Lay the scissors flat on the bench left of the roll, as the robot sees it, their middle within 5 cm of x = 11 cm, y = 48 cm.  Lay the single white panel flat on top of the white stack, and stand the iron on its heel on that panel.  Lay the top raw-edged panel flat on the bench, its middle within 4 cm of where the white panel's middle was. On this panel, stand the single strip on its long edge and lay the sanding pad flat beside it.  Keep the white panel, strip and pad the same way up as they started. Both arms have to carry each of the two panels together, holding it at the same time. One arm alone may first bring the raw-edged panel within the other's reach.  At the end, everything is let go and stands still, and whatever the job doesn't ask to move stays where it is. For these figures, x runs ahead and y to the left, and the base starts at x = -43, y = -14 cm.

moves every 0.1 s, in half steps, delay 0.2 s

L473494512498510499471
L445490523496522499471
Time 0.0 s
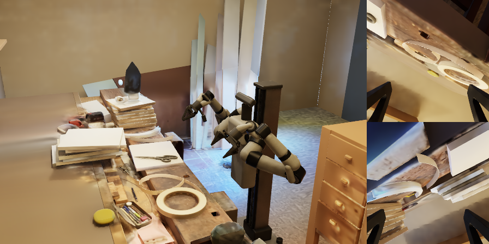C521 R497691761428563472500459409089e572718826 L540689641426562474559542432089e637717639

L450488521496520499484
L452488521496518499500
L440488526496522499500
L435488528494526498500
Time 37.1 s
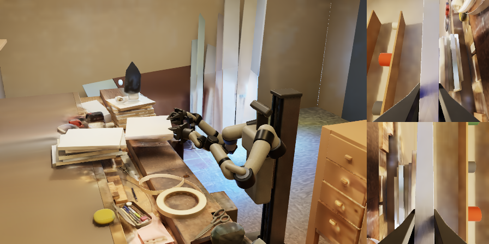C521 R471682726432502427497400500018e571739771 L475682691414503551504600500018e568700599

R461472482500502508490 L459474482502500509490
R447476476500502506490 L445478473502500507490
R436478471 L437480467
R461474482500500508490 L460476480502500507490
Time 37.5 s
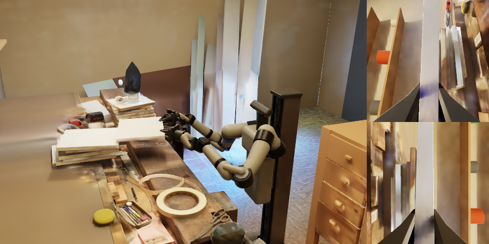C521 R461682721432502427497400500018e564734772 L465682686414503551504600500018e566700600

R461474482500500508490 L459474482502500509490
R447476476498500508490 L445474473500500508490
R437472473498502508490 L438474469500500506490
R461472484500502506490 L461472482502500507490e482504518
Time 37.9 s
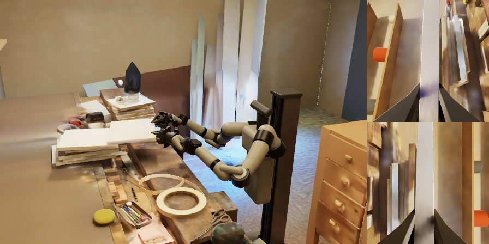C521 R448683715432502426497400500018e555727772 L452683680414503551503600500018e563701603

R459472482500500506490 L459472482502500507490e481506522
R445476475498500506490 L445474475500500506490
R435474473498502506490 L438474471
R459472484498502506490 L461470484500500506490
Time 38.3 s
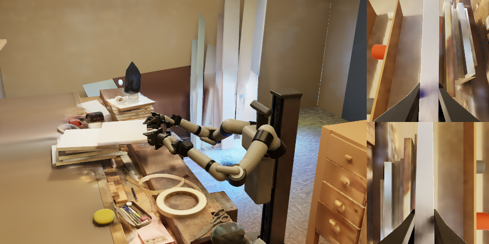C521 R439683711432503426497400499018e547721770 L443683675414503551503600500018e559701607

R459472484498500508490 L459470482500500508490
R449476477498500508490 L449474477500500508490
R447472474498500506490 L447470474502500507490
R471472485498500506490 L472468488502500507490
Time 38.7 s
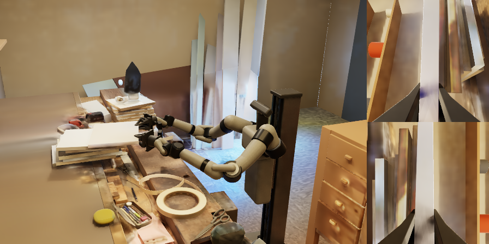C521 R429683706432503427497400499018e540716765 L433683671414503551503600500018e555699612

R478478489498500506490 L479474492500500506490
R476486489498500506490 L474482488500500506490
R474488488498500506490 L475482486500500506490e483492528
R481488488498500506490 L482484491500500506490e487494523
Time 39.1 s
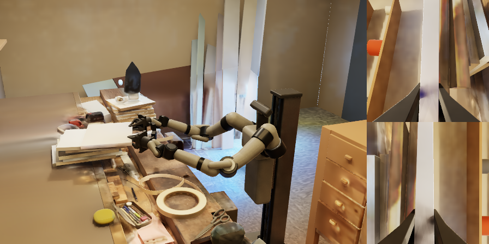C521 R422683703432502426497400499018e534712759 L426683668414502551503600500018e551697618

R488488492 L488486492
R495494496 L494488498
R499498498 L498492499
R498502499 L499498498
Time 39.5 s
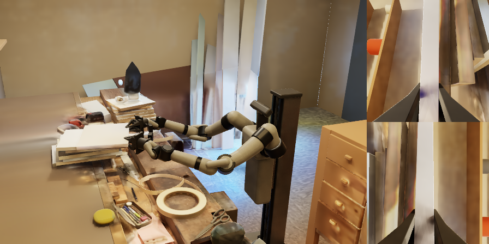C521 R420684702432502426498400499018e532710756 L424684666414502551502600500018e549696621

R498506499 L499502498
R498510499 L499504498
R498510499 L499504498
R498506499
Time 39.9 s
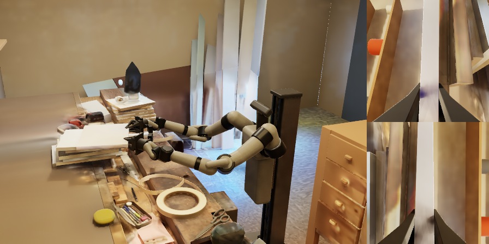C521 R419684702432500427500400500018e532711755 L423685666414500551500600500018e549696622

hold
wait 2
R500502500500500500519 L499500498502500501519
R500502500500500500519 L499500498502500501519
R500502500500500500517 L501498498500498500516
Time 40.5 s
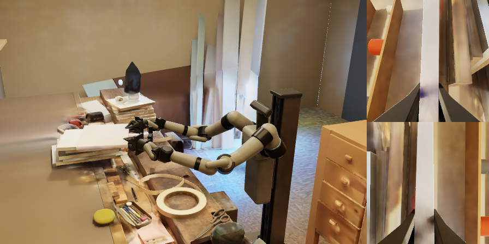C521 R419685702432500427500400500019e532711755 L423685666414500551500600500019e549696622

hold
hold
L499504498
L499504498
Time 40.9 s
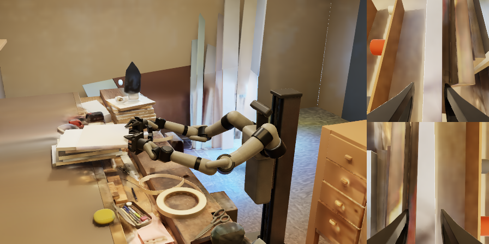C521 R419685702432500427500400499035e532712756 L424684666414499551499600500035e549697621

R524498511 L514502496
R548498522 L529502494
R554494545495504496500 L539504488
R546494557490510491500 L541508483501500498500
R538498547493508490500 L534508483
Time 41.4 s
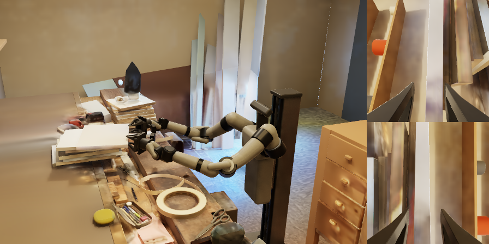C521 R427682707431496428500400505035e538717761 L430683666414498551498600501035e553700615

R528492546487508488500 L534510485499502498500
R519478556479510486500 L539506488
R513482539484508489500 L530506490499502498500
R514482537484506489500 L531508488499504496500
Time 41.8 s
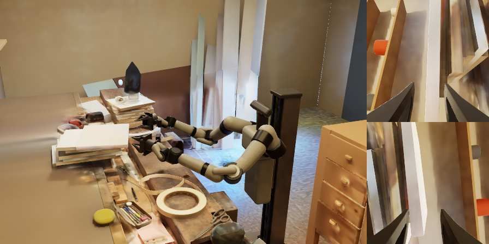C521 R432678719425492434494402519035e545722766 L437683663415498553498600501035e558702608

R519474549477508485500 L539508488500506494500
R515476542483508489500 L532506491497506495500e521516477
R516480532483504489500 L533506489497506495500e523516478
R518478545473504484500 L543506490499508496500
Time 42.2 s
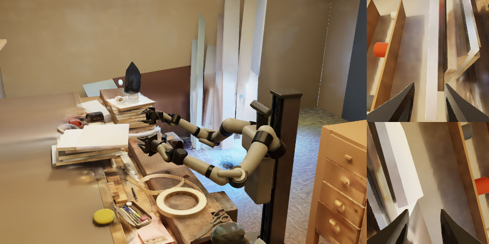C521 R435673728421489440490405531035e548726768 L443684661416501555501600501035e563704603

R515476540480504490500 L535504494499508498500
R516476532480502490500 L535506487497508495500
R519474541473502486500 L547504489497510495500
R518474537480502490500 L536500490499508498500
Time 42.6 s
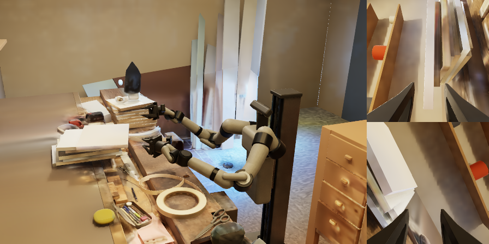C521 R437668738417486446482415550035e550728767 L451685659420503560504600500035e568705597

R518476530481500488500 L537504488499508496500
R519472541473500484500 L551506488497510495500
R518472532481500492500 L538504490497508497500
R518474524480496490500 L539506487497508495500e529504479
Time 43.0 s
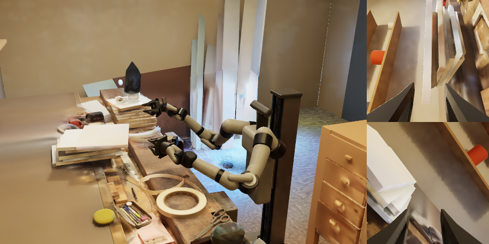C521 R440664747414485451477426563035e550730766 L459685657423505564506600499035e573705593

R523466536472496483500 L555504489498512493500e538504476
R529454550470496483500 L565506484497512495500
R528456540470492483500 L564508481495512494500
R526462539470492481500 L566508482496512493500
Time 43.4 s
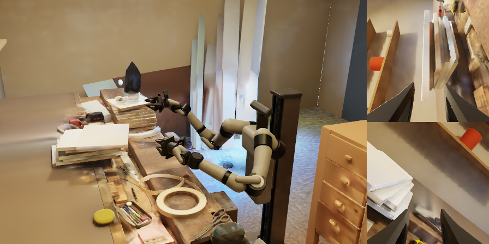C521 R443659757413485453469442576035e549729765 L468684654428507568508600498035e581703588

R524464540471492479500 L566506480496512493500
R525466536471490477500 L568508482495514494500
R524464532473490478500 L566508480495514494500e552484480
R518472516487492488500 L541504489497508495500e531496488
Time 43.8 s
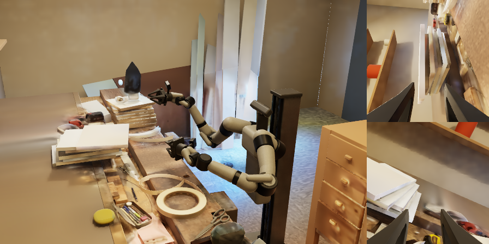C521 R447654765413488452458468585035e546724765 L482685651434512575512599495035e591700582

R516476509491492489500 L535510494497506495500
R516480511486490483500 L543508496497508495500
R518476518486492485500 L543502490497508497500
R515476505493494494500 L525500493
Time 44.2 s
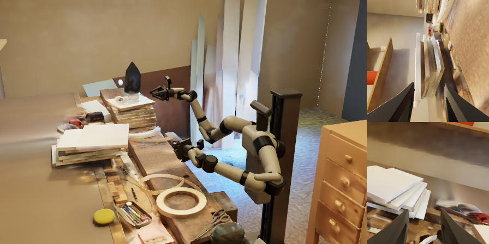C521 R450651770414493450451484586035e544718767 L490686648439515578515599493035e598697580

R512484501495494494500 L522500496500506500500
R512488501495492490500 L525498499500506500500
R512486503496494493500 L523496499500504500500
R512482501497494495500 L521498500500504500500
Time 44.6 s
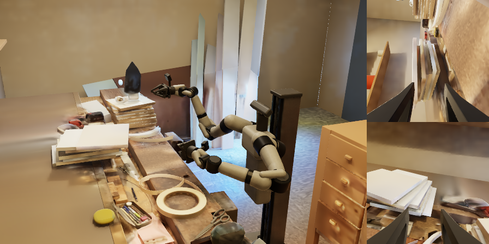C521 R451650772415496447448493585035e544714769 L495686646441517579516598491035e602693578

R510486501495494494500 L519498499501504498500
R510488501495494494500 L517498499500506500500
R511486497497494495500 L519496499
R511488499497494495500 L515498498
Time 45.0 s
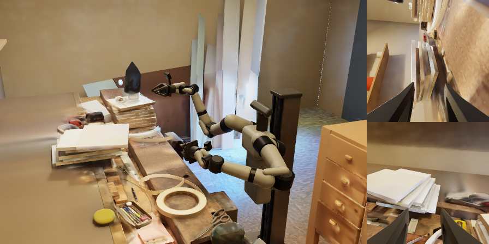C521 R452648772416498446446498584035e544710770 L498686646443518581517598490035e605690578

R509488498 L510498501
R506492495 L507496504
R506492495 L505496504
R506492493 L505496504
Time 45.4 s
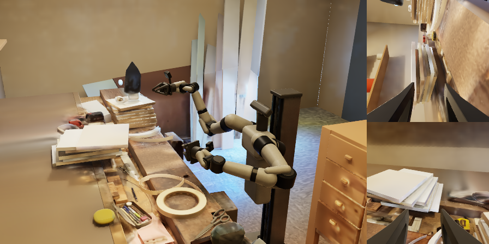C521 R453647773417499445445500583036e544708771 L499687645443518580517598490035e606689578

R504494493 L505496504
R503494497 L505496504
R502496499 L503496503
hold
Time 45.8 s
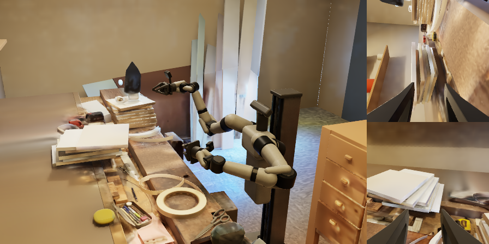C521 R453647773417499444444500583036e544708771 L500686645444517581516598490035e606689578

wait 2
B501496500
B501491500
B501486500
B502482500
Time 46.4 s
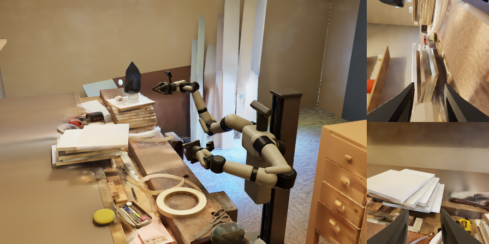C521 R453646773417499444444500583036e543708773 L500686646444517581516598490035e606689579

B502481500
B502481500
B502481500
B502481500
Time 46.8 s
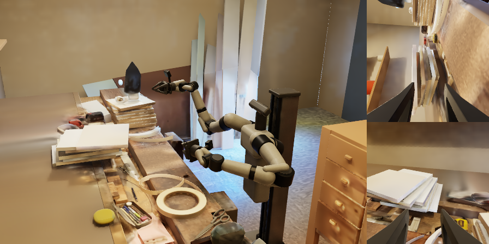C521 R452646778417498444444500583036e542708777 L498686651444517581516598490035e605689583

B502481500
B502481499
B502481499
B502481500
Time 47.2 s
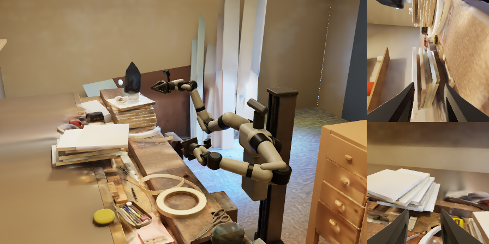C521 R450646782417499444444500583036e540708781 L497686655444517581516598490035e603689587

B502481500
B502480500
B502480500
B502480500
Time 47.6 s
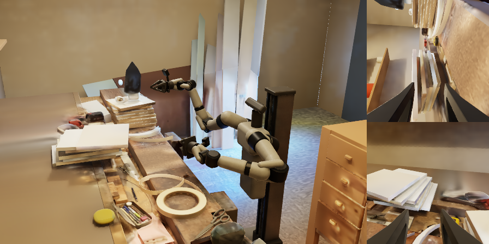C521 R449646787417499444444500583036e539708785 L495686660444517581516598490035e601689592

B502481499
B502481499
B502481500
B502481500
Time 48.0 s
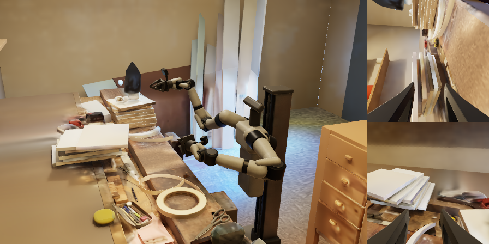C521 R447646792417499444444500583036e537708790 L493686665444517581516598490035e600689597

B502481500
B502481500
B502481500
B502481499
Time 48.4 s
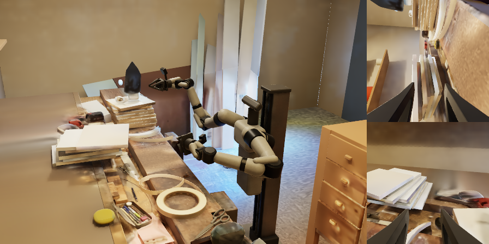C521 R445646797417499444444500583036e535708796 L491686670444517581516598490035e598689602

B502481499
B502481500
B502481500
B502480500
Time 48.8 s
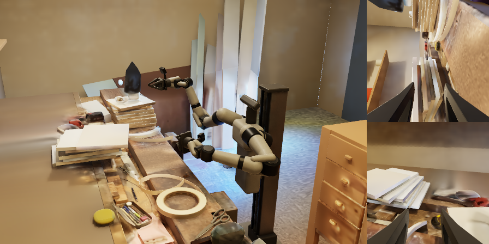C521 R443646802417499444444500583036e533708800 L490686675444517581516598490035e596689607

B502480500
B502480500
B502481499
B502481499
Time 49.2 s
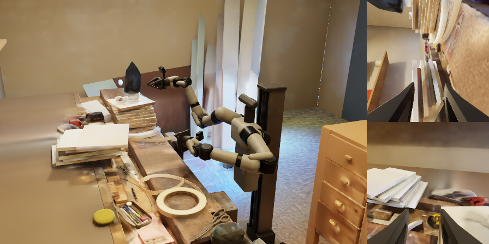C521 R442646806417499444444500583036e532708804 L488686679444517581516598490035e595689611

B502481500
B502481500
B502481500
B502481500
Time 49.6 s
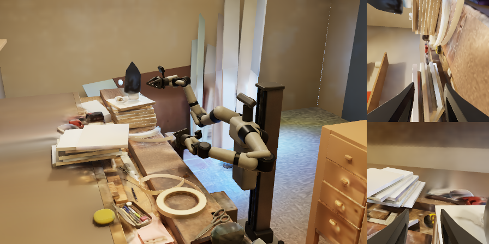C521 R440646811417499444444500583036e530708809 L486686684444517581516598490035e593689616

B502481499
B502481500
B502481499
B502481499
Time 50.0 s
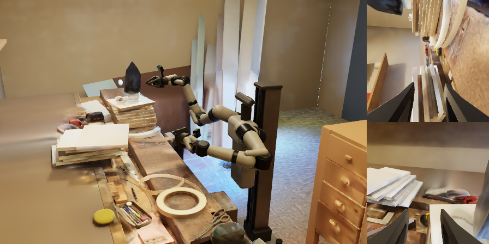C521 R438646815417499444444500583036e528708814 L485686688444517581516598490035e591689620

B502481500
B502480500
B502480499
B502480499
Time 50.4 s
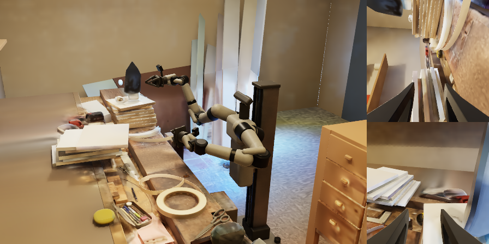C521 R437646820417499444444500583036e527708819 L483686693444517581516598490035e589689625

B502481500
B502481500
B502481499
B502481499
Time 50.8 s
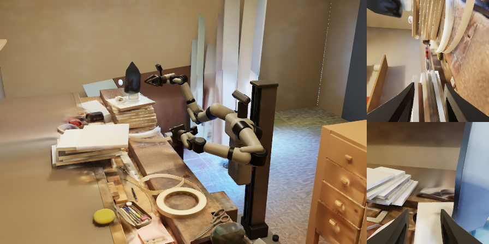C521 R435646825417499444444500583036e525708824 L481686698444517581516598490035e588689630

B503481500
B503481500
B502481499
B502481499
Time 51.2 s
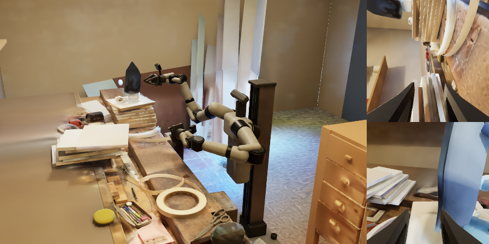C521 R433646830417499444444500583036e523708828 L479686703444517581516598490035e586689635

B502481499
B502480500
B502480500
B502480499
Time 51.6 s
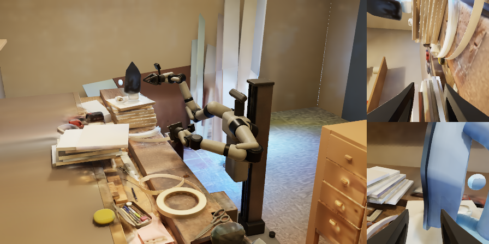C521 R432646835417499444444500583036e522708833 L478686708444517581516598490035e584689639

B502481499
B502481500
B502481500
B502481500
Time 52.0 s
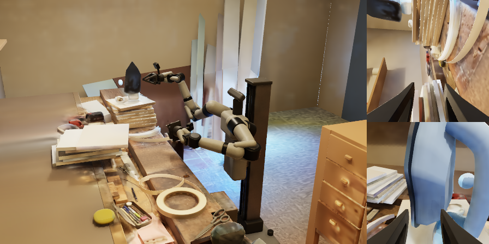C521 R430646840417499444444500583036e520708838 L476686712444517581516598490035e582689644

B502481499
B502481499
B502481500
B502481500
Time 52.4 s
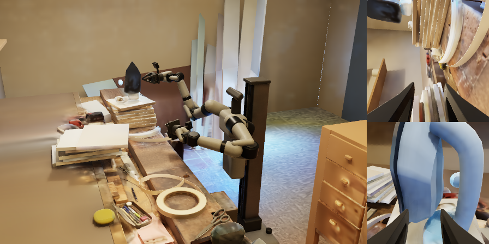C521 R428646845417499444444500583036e518708843 L474686718444517581516598490035e580689649

B502481499
B502481499
B502480500
B502480500
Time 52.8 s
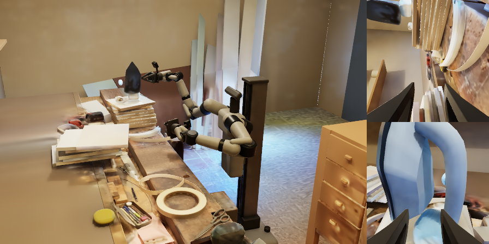C521 R427646849417499444444500583036e517708848 L473686722444517581516598490035e579689654

B502480499
B502481499
B502481500
B502481500
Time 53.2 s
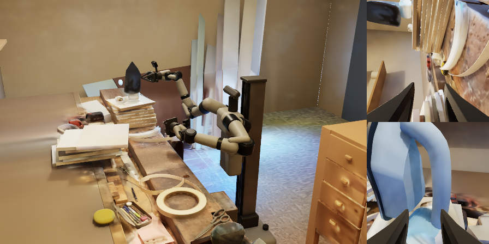C521 R425646854417499444444500583036e515708852 L471686727444517581516598490035e577689658

B502481499
B502481499
B502486500
B501491500
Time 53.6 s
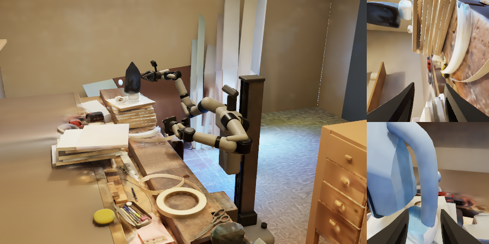C521 R424646859417499444444500583036e514708857 L469686732445517581516598490035e575689663

B501495500
hold
hold
hold
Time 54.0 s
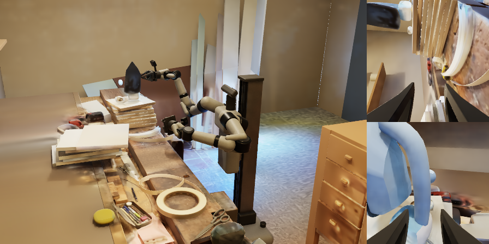C521 R423646861417499444444500583036e513708859 L468686734445517581516598490035e575688665

hold
R479498479500500500521
R458498459498500501521
R459498461498500501511
R465500471
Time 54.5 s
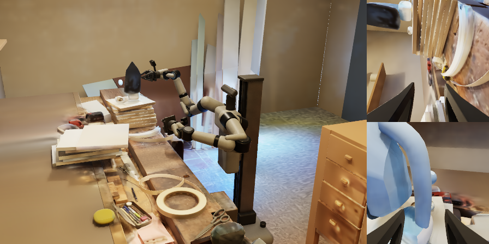C521 R419646856418499443443500582055e511707858 L468686734445517582516598490035e574688665

R465496477
R467498478
R473500484
R482500491
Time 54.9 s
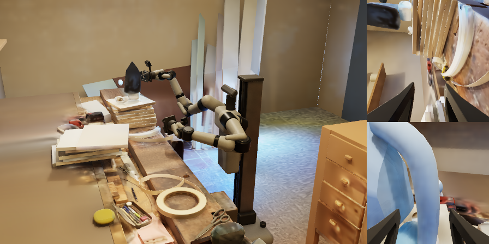C521 R413645851418498443443500582055e508705855 L468686734445517582516598490035e574688665

R484502491
R483504493
R482504491
R483502493
